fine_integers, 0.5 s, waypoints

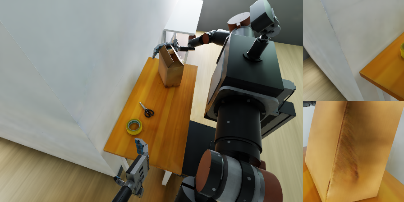R 452 -504 149, -37 91 -16, -87 -29 39, 140, tips -102 -33 150, -164 -200 127, -133 -216 127, -104 -235 124. L 390 473 164, 94 -1 -34, -1 -100 2, 144, tips -104 36 147, -157 205 127, -127 221 126, -94 233 127. Camera 194 601 942, 22 -57 -79, -93 -36 0
45206,-50374,14901,-14549,14885,16341,13985,-10189,-3328,14958,-16376,-20040,12720,-13267,-21612,12697,-10374,-23464,12448,38959,47337,16384,25549,36,17980,14404,-10444,3552,14716,-15716,20495,12702,-12671,22134,12639,-9400,23341,12731

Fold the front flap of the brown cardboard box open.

41414,-44343,15433,-14639,14817,16390,14152,-10159,-3372,14948,-16393,-20061,12704,-13267,-21613,12697,-10407,-23513,12416,38959,47334,16384,25548,36,17979,14379,-10444,3549,14716,-15721,20503,12696,-12683,22152,12626,-9408,23355,12724
